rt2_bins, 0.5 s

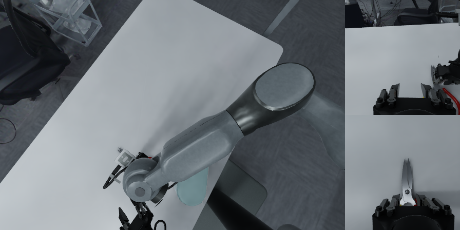R 520 77 34, 25 11 -96, 6 -99 -10, 37. L 442 175 147, 72 4 -69, 7 -100 1, 49. Camera 436 -37 762, 12 -18 -98, -77 -63 2

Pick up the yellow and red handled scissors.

0 134 128 120 126 127 128 151 128 128 128 128 128 128 113
